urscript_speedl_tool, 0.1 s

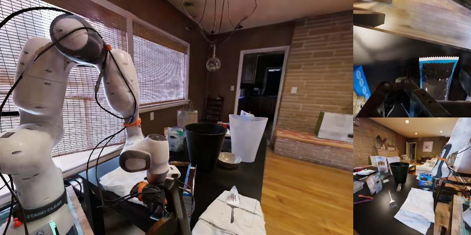R -68 529 518, 0 100 0, -94 0 35, 66. Camera 537, 0 21 98, 100 -2 0

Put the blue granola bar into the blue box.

speedl(in_tool([0.000, 0.000, 0.000, 0.00, 0.00, 0.00]), a=5)
rq_move(77)
